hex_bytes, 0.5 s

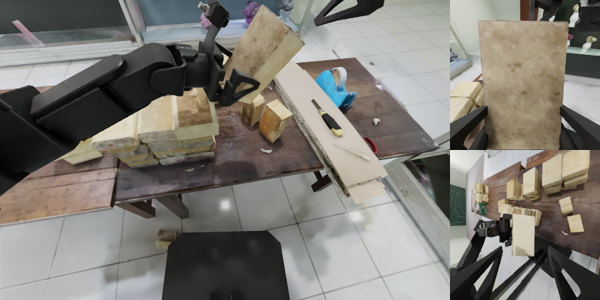R 143 111 337, -66 74 14, 74 61 29, 78. L 47 225 319, 89 27 35, 37 -3 -93, 80. Base. Camera 545, 2 86 51, 100 -2 0

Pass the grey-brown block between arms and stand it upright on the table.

81580085D81383781F37A800800800800800800387800800800
